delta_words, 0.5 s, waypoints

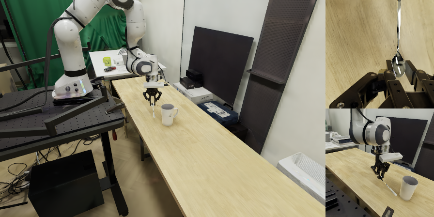R -75 615 1163, 0 99 -12, -99 -1 -10, 23. Camera 685, 0 49 87, 100 0 0

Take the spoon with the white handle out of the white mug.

R right 1 down 37 away 7 tipnear 4 cw 2 tipright 1 close 23
